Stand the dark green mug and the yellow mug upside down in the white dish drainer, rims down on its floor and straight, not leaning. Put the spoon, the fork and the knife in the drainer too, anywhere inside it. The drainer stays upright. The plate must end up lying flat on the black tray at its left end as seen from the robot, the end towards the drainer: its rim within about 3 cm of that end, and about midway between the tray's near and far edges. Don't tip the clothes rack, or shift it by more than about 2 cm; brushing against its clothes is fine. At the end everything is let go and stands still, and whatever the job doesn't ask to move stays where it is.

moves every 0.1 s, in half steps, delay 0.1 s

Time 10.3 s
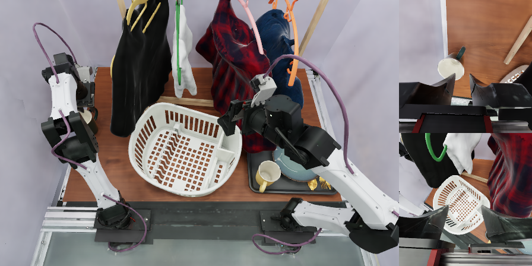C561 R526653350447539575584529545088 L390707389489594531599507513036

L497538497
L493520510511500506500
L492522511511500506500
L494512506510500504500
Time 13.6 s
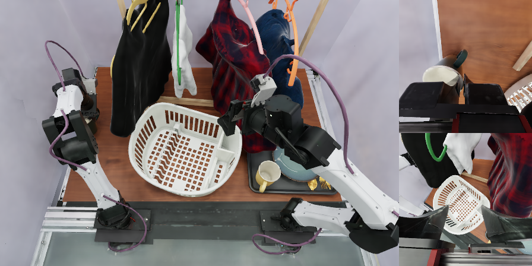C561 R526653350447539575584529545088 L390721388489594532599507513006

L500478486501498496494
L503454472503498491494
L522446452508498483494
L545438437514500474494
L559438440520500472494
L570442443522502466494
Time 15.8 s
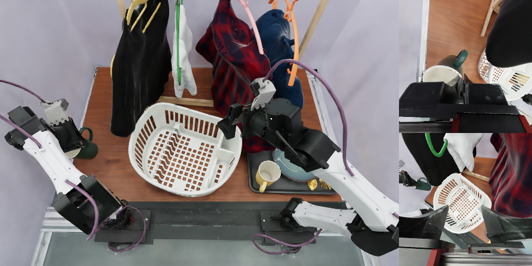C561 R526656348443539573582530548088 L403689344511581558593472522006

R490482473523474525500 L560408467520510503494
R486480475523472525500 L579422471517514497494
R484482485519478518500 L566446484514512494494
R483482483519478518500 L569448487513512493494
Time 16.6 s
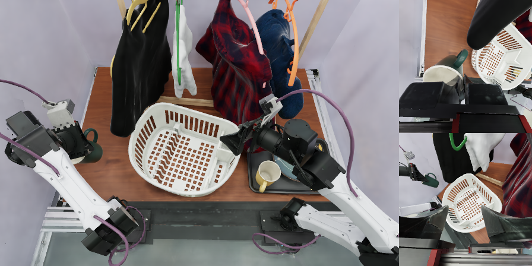C561 R526659340425520563566537566088 L418673332508576564596476516006

R488478477521476518500 L579450494511510483494
R491488475523472520500 L590446493511512480494
R493492479517478514500 L571452496511510483494
R491486475520476517500 L571454494511506480494
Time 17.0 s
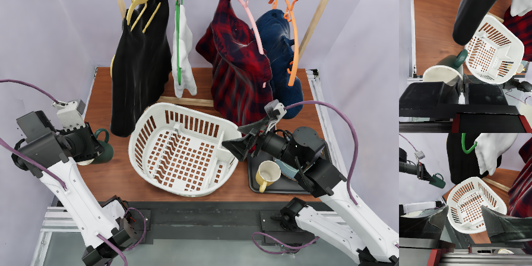C561 R526658337419509557556538574088 L429668329515574566596473509006

R491480472521474518500 L573456494510506476494
R495486470521472521500 L588452496510512473494
R496486476517478517500 L568456499508508477494
R495484470519474518500 L568456502508506474494
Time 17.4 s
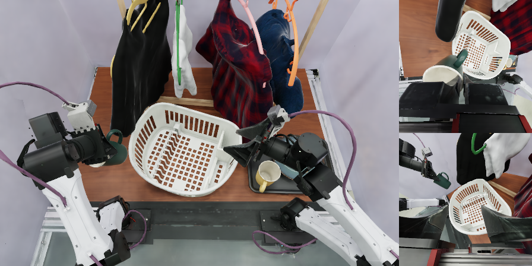C561 R526659334413500550546535581088 L440664326526571566594465501006

R498484465519470521500 L568456508507504467494
R502488466519472521500 L574456511508508466494
R505490460521466524500 L581452520511510457494
R505484452526460525500 L585452527511510452494
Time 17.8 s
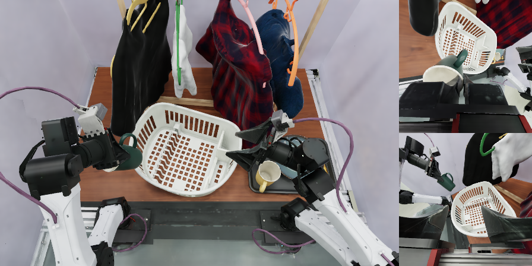C561 R527660331409490540535533588088 L451661321538568563589454495006

R509486448527456527500 L594454530508512446494
R511482443530454527500 L601456531506514442494
R509480442530456524500 L605452530508516438494
R509482445527460521500 L606446529508516435494
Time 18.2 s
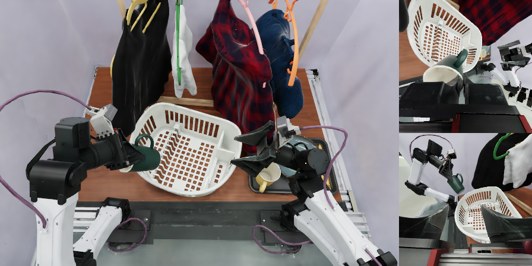C561 R528661327406478525519528594088 L461660320553561559579440490006

R508480452521470515500 L606442526509516433494
R507478462517480511500 L608436521508520432494
R507480470513490507500 L609434517508522429494
R505490483507494504500 L606430514508522429494
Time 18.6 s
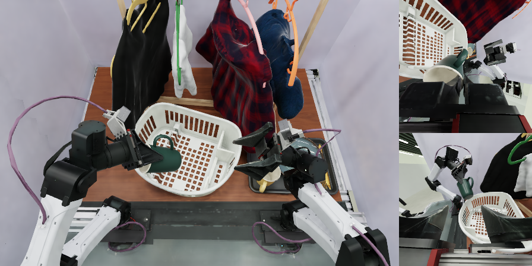C561 R529660322405468507501519598088 L475661321572547552560421488006

R504498493 L582428513509516442494
R501504501 L575424509511516443494
R500508506493500499500 L569422506512516445494
R500508506493502499500 L569430504512516448494
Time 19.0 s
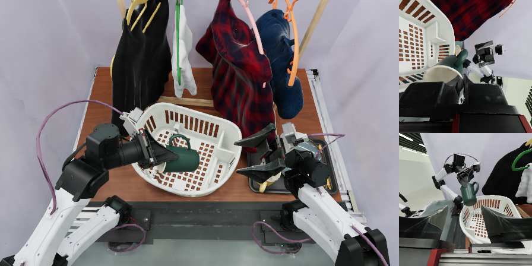C561 R529658319406466503498515599088 L486661322583533546543410488006

R499506504 L554432499511516457494
R499504504 L545428500514512460494
R499502504 L538426504515510462494
R499500504 L540438502514510463494
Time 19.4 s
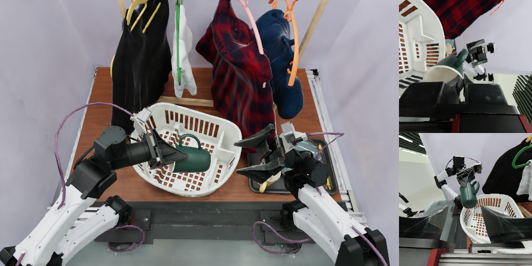C561 R529659319406467504499518598088 L492660321588523541530405488006

L537444500511510466494
R500496503 L535442498511510466494
R501496501 L534440500512508467494
R501494501 L533440501512508467494
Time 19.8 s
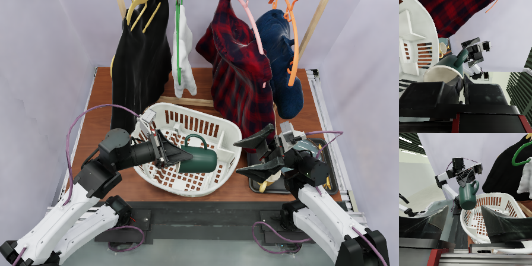C561 R529659320405468505499519598088 L496659321591516538522403488006

R500494500 L527442501512506470494
R500496500 L520444503512504476494
R500496503 L514444503513504479494
R500498503 L513446501513504479494
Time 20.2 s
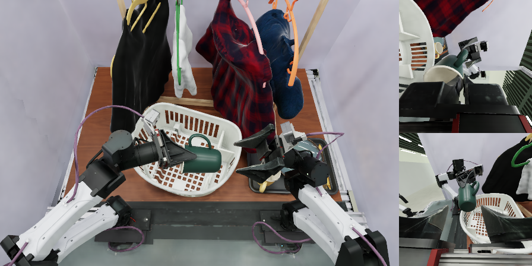C561 R529659320405468505499518598088 L498659321592512536518402488006

L513448501514504480494
L511448500513504481494
L510454498513504481494
L507458499511502486494
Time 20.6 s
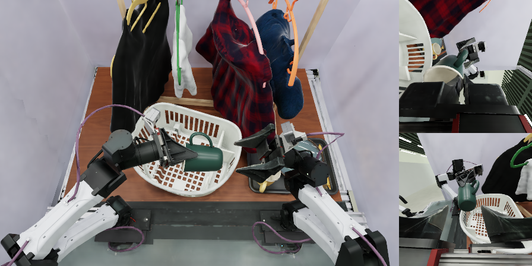C561 R529659320406467506500518598088 L499657321593509536515402488006

L504462499513502487494
L501472499510502490494
L500478500508500494494
L500486500506500497494
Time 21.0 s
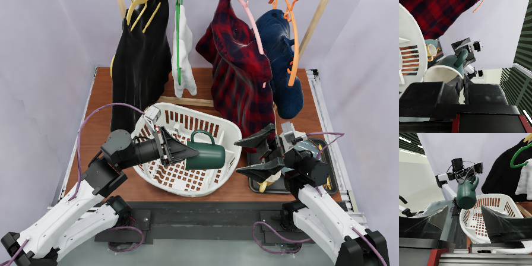C561 R529659320406467506500518598088 L500654321593504536510402485006

L500494500
hold
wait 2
R492502503503500506500
R483504506504502510500
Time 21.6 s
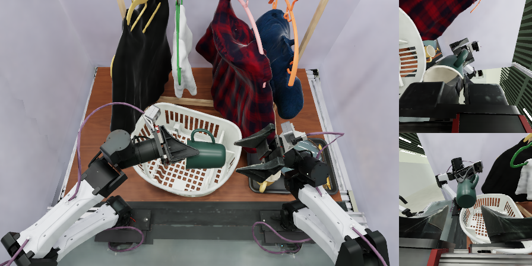C561 R529659320406467506500518598088 L500653321593502536509402483006

R475512509503502511500
R472520509502502513500
R470514507503504508500
R468506505503504506500
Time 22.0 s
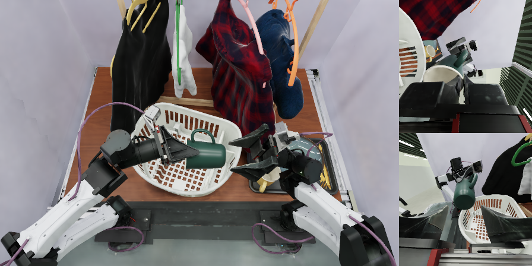C561 R525662322407464506498520598088 L500653321593502535509402483006

R467496499506504503500
R467492499506504503500
R469490503506504503500
R470486505506504503500 L499504501
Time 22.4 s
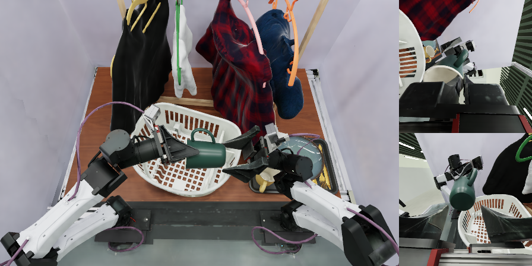C561 R520664322407463506498521598088 L500652321594501535508402482006

R476480504506504503500 L499504501
R484480504506504503500 L499504501
R486478500506502503500 L499504501
R486476497507498504500
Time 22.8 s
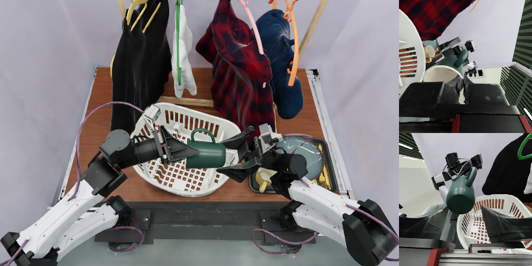C561 R516665323407464508500522598088 L500652321594502535509402482006

R482474493507496504500
R480476492507496504500
R487474490509496503460
R493474493509498503460
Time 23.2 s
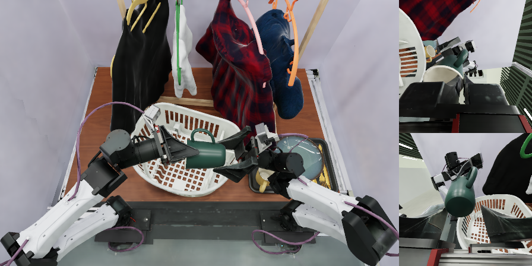C561 R514665322407464507499522597082 L500652321593502536509402482006

R497472497507500504460 L501500496
R499474499507500504460 L501500493
R500474500507500504460 L501500493
R500474500507500504460 L501500493
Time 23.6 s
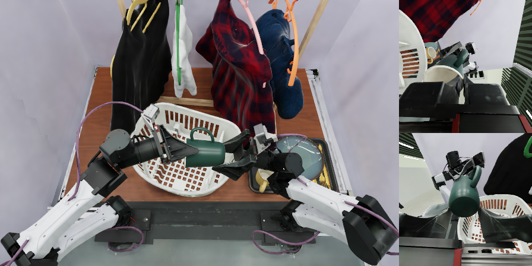C561 R513665321407464506498522598068 L500652322593502537510402482006

R500476500507502504490 L501500493
R500478500507502504490 L503502494
R501482501506502506490 L503506494
R501484501506502506490 L503508494
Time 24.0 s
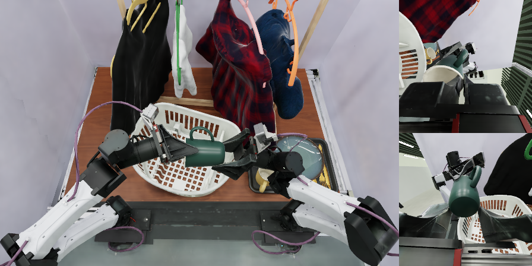C561 R513664321407465506498521598068 L499651322593501538509402481006

R501486501504502504490 L504510496496504501494
R501486501504502504490 L504510496496504501494
R501488501504502504490 L504510496496504501494
R501488501 L504512496496504501494
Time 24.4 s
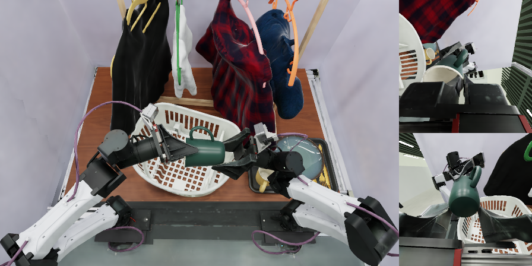C561 R513663321407465506498520598068 L499651322593500537508402480006

R501490501 L503512494494504503494
R501490501 L504514496494504503494
R501492501 L504514496494504503494
R501492501 L504514496494504503494
R501492501 L503514494494504503494
R501492501 L503514494494504503494
R501492501 L504514496494504503494
R503492500 L504514496494504503494
R501492501 L503512494494504503494
R501492501 L501510493496504501494
R501492501 L501510493
R503492500 L501512496496504501494
R500492500 L501512496494504503494
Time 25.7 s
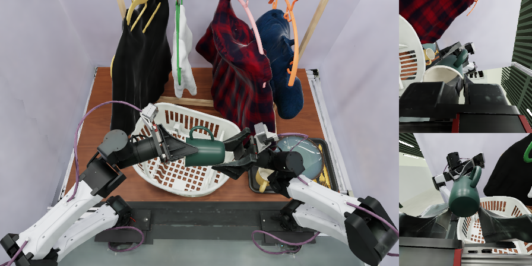C561 R513663321407464505498520598068 L499650322593499537508402479006

R501494501 L501512496494504503494
R500494500 L501512496494504503494
R501496501 L501512496496502501494
R501496501 L501512496
R501496501 L501512496
L501512496494502503494
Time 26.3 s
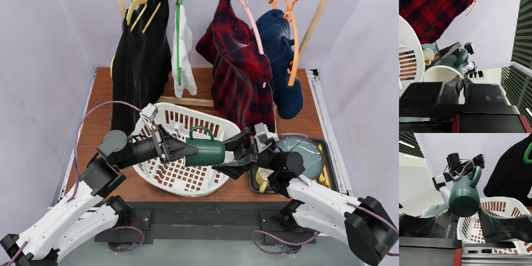C561 R513663321407464505498520598068 L499650322593499537507402479006

L501512496496502504494
L501510496
L501510496496502504494
L501510496
L501510496
L501510496
L501510496
L501510496
L501508499
L501508499
L501506499
L501506499
L501506499
L501506499497502503536
L501506499497502503536
L500504506501498501530
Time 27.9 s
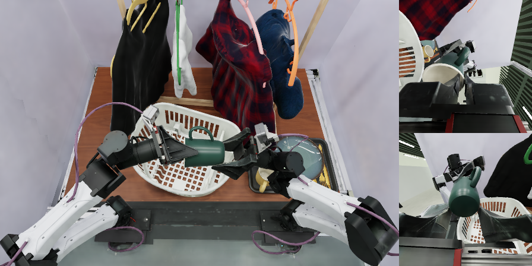C561 R513662321407463505498518598068 L500652318595502532508402484025

R500512497494498497490 L493484533514482494500
R499520499493498496490 L492476540518478493500
R499520499493496496490 L493476541518478493500
R499520499493496496490 L493474538518478493500
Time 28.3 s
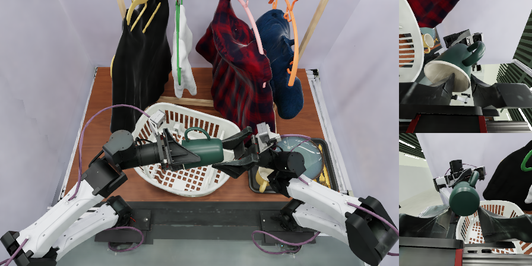C561 R513660321408461505499516599067 L501655316596507526510401489041

R506520494493494496490 L465474536517480494500
R514518489494492494490 L435476529514482494500
R515516484494492494490 L438480520510486496500
R520518480497490494490 L435490498510496501500
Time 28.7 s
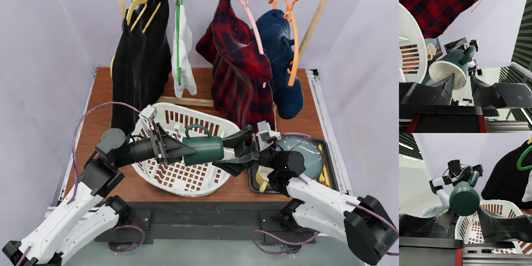C561 R514660323409460508501517598067 L495652322593502536508402484041

R521520473497486494490 L439508488507504510500
R521536481494488489490 L443522498513500524505
R520546483493488485490 L458526498520498531505
R500562497494490469490 L476520485529502536507
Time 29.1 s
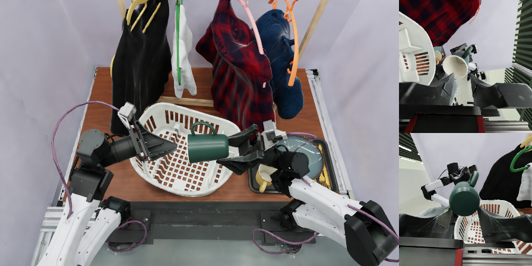C561 R517660325409460510503518598067 L484652324591502542513404477044

R479576510495492453490 L479518490534500539500
R462588524494494441490 L473524505536492541507
R455586534494496435490 L469528512534488542505
R457586536494496435490 L468530513534486542507
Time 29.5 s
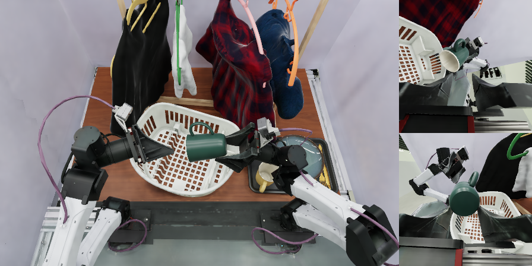C561 R516666330404475515510519598067 L481654322590510542528412461052

R455594532491494432490 L465526516536484543500
R455598529488496432490 L463524517537484545507
R456594525488496432490 L459522519537482545505
R455582517491492435490 L456520519537482545508
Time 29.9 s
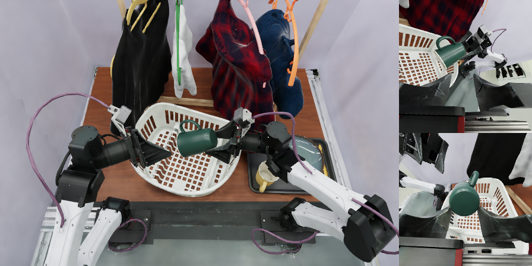C561 R508676339402505519520519596067 L477657324586518548544427448060

R455572512492490436490 L452520517536482546505
R453562508492488439490 L449516515537484548508
R453556502492486442490 L449510512539484546505
R458550498491484444490 L448508510539484546509
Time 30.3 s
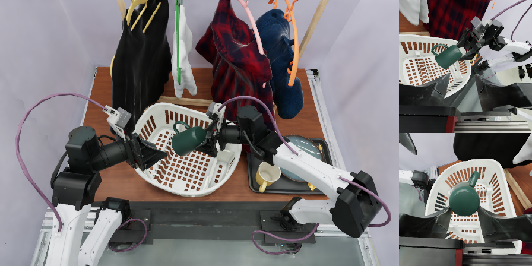C561 R500687346410536523529514594067 L472660326579525557560447440069

R465546496490484445490 L446508509537484548506
R479542493488484446490 L445506510537484548509
R493540490485486449490 L442504511537484548506
R508540486482486449490 L442504511537484548509
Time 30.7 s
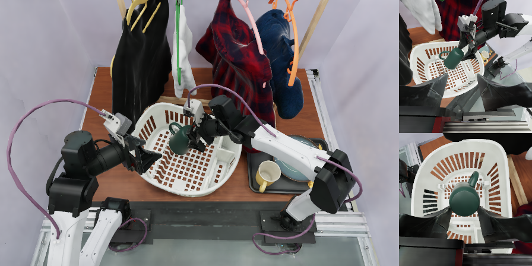C561 R494694352424561522533506594067 L467662328571528565571471435079

R518538484481486448490 L444502509537486548506
R531538480480486449490 L456498505526488536500
R539540477477486449490 L469496503516490524500
R548540477475488451490 L477494500509492514500
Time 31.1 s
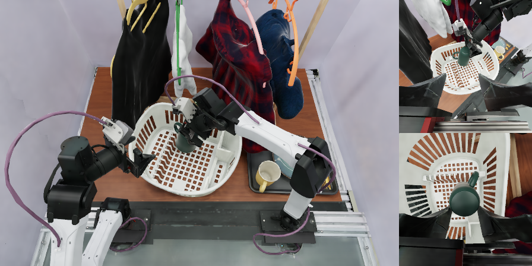C561 R496699357443579522535499594067 L461663329563529572576495435086

R548538480475490451490 L484492499506492508500
R539550483477492458490 L486490497503492506500
R530558481477492466490 L491490494501494504500
R522550474479492479490 L491490494501494504500
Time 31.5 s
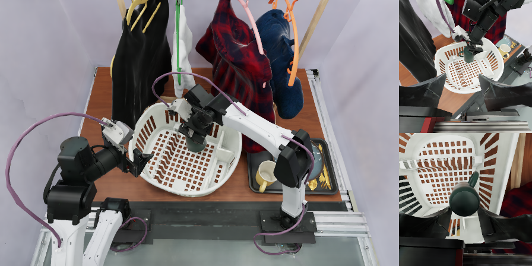C561 R500705361463591520535494594067 L459663330560530574578499437086

R514546466479492487490 L494496497
R505536463480492497490 L496500499
R501534459482492502490
R501542459480492503490
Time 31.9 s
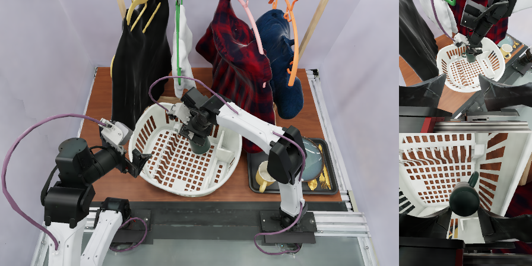C561 R502711362470593519534492594067 L458662329558531575579501439086

R502540458479492502490
R501532459480492503490
R498528459480492503490
R501532456480492503490
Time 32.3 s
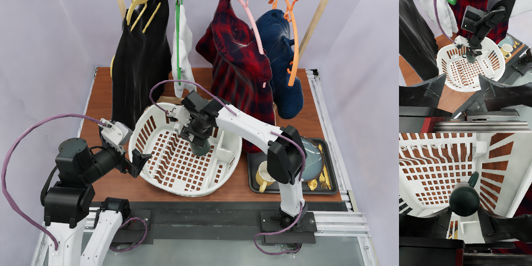C561 R502715362470594519534492594067 L458662329558531576579501439086

R505534455479492502490
R505534455479492502490
R504524456479492502490
R501518456480492503490
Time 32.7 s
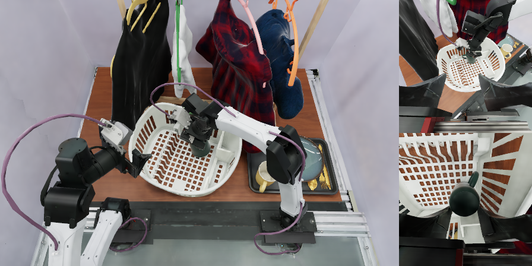C561 R503718362470594518534492594067 L458662329558531576579501439086

R504518456479492502490
R505518455479492502490
R505518455477492500490
R504518453477492500490
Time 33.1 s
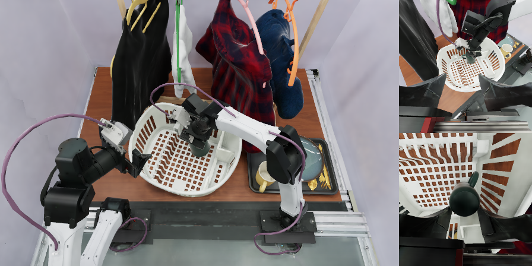C561 R502718362470593519534492594067 L458662329558531576579501439086

R505518455480492500490
R508516457480492500490
R508516460480494500490
R505514463480494500490
R500512466482494499490
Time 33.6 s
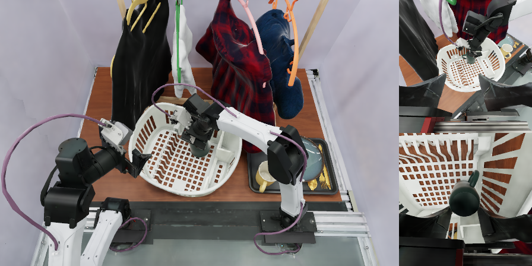C561 R503719361469594517534493594066 L458662329558531576579501439086

R498510470486496500490
R497508480490496502490
R494506489
R491504492
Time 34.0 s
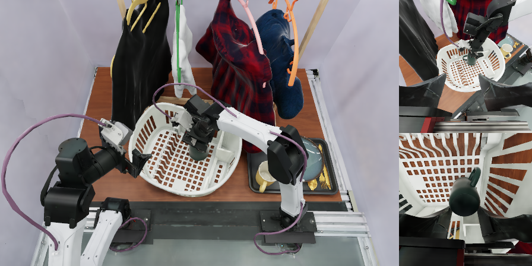C561 R504720358470595512532499595066 L458662329558531575579501439086

R491502494
R493502496
R493502496
R494502497
R494502497
R494502497
R494502497
R494502497
R494502497
R494502497
R496502499
R496502499
R496502499
R496502499
R496502499
hold
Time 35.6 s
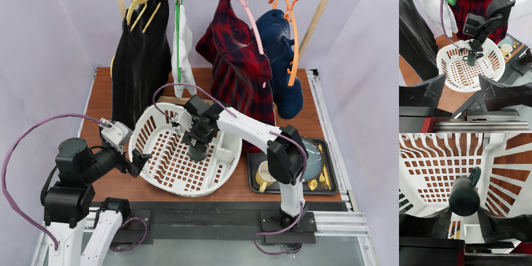C561 R504720358469595510531500595065 L458662329558531575579501439086

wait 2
R504496499500504500490
R508490497500508500490
R514490494499510499490
R521492493499514499490
R527492490499518499490
R527492490500516497490
R528498491500516497490
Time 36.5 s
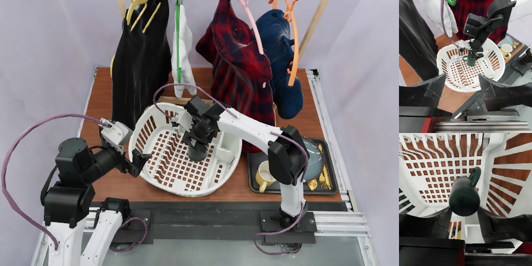C561 R504720357468594511533500594065 L458662329558531575579501439086

R528504491499514496490
R528506491497514494490
R528504491497514492490
R530504493497514492490
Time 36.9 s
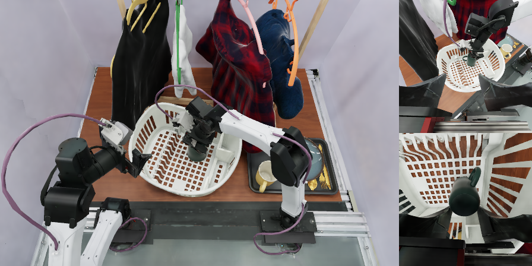C561 R504720357466593513534500594065 L458662329558531575579501439086

R530504493497512492490
R531504491496512490490
R531504491496512490490
R531504491496512490490
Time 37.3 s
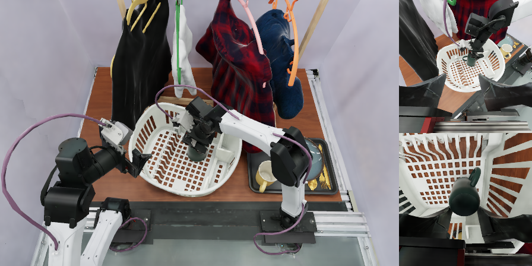C561 R503720357466593513535500594065 L458662329558531575579501439086

R530504493497510492490
R528504494497510492490
R527504495496508490490
R527504495497508489490
